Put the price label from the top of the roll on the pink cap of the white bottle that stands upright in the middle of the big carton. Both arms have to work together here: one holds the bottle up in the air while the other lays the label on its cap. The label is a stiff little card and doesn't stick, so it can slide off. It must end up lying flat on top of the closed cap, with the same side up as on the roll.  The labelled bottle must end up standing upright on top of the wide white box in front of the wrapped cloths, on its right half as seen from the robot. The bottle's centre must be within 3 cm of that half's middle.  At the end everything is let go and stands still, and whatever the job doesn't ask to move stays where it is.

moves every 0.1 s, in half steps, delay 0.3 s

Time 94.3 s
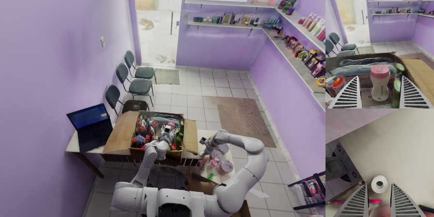C550 R600825390490599504557502582053e630686326 L521765421522550584597500475094e454766309

R500506500
R500504500
R500504500
R500506500
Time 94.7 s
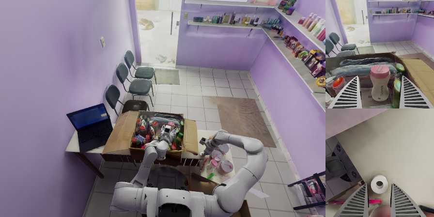C550 R600826390491599504557502582053e630687326 L521765421522550584597500475094e454766309

R500506498
R500506498
R500504498
R500504500
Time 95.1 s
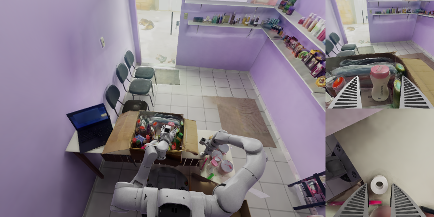C550 R600827390491599504557502582053e629688326 L521765421522550584597500475094e454766309

R500506500
R500506500
hold
hold
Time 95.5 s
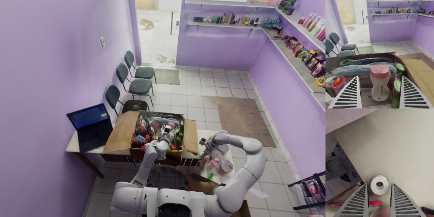C550 R600828389491599504557502582053e629688326 L521765421522550584597500475094e454766309

R500500500500500500495
R500500500500500500495
R500500500500500500495
R500500500500500500495
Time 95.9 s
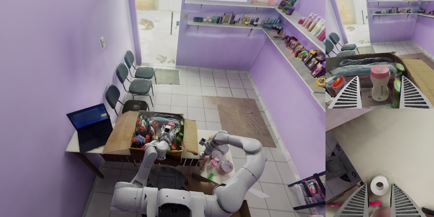C550 R600829389491599504557502582052e629688326 L521765421522550584597500475094e454766309

R500500500500500500495
R500500500500500500495
R500500500500500500495
R500500500500500500495
